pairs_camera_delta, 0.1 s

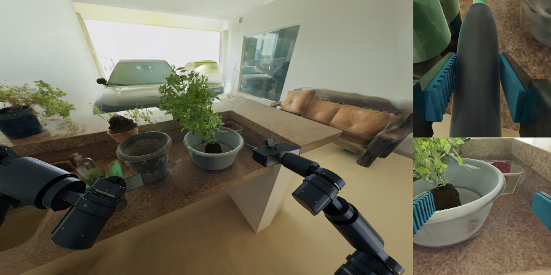R 239 35 632, -29 -25 92, 95 -16 25, 80. L -352 210 528, -48 33 81, 80 -21 56, 31. Base. Camera 589, 0 -86 -51

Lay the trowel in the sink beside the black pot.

R: position x=+0 y=+0 z=+0 | L: position x=-9 y=-32 z=-25 rotation rx=+2.5 ry=-4.2 rz=+1.1 grip=-31 | base forward=+0 left=+0 turn_left=+0.0
